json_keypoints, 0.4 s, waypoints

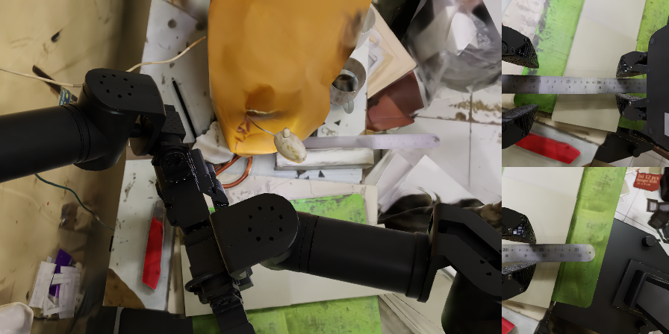R 236 -20 74, -14 -6 -99, -40 92 0, 26. L 359 38 72, -36 -16 -92, -41 91 0, 50. Camera 245 -57 1001, 23 1 -97, 6 -100 0
{"right": {"points": [252.7, -12.5, 193.0, 245.2, -41.0, 74.5, 226.9, 0.9, 74.4]}, "left": {"points": [402.8, 57.4, 181.7, 345.3, 69.5, 71.4, 373.6, 5.8, 71.6]}}

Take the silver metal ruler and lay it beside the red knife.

{"right": {"points": [252.9, -12.7, 193.1, 240.1, -29.2, 74.5, 232.2, -10.9, 74.5]}, "left": {"points": [404.5, 54.4, 181.6, 355.4, 47.2, 71.4, 367.1, 21.4, 71.6]}}
